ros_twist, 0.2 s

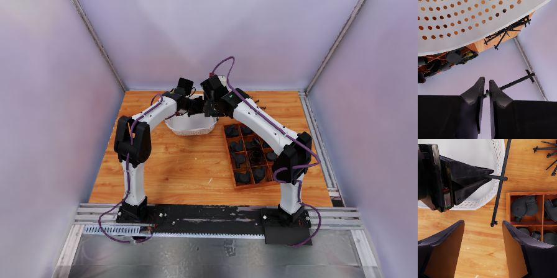R 403 -4 219, 67 14 -73, 15 -99 -6, 50. L 475 13 155, 37 -58 -73, 90 3 43, 3. Camera -110 -2 853, 51 3 -86, 2 -100 -2

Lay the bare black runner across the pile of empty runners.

right_twist: {linear: {x: 0.053, y: 0.010, z: -0.062}, angular: {x: 0.02, y: -0.04, z: -0.23}}
right_gripper: {position: 0.050}
left_twist: {linear: {x: -0.001, y: -0.002, z: -0.007}, angular: {x: 0.01, y: 0.01, z: 0.00}}
left_gripper: {position: 0.000}
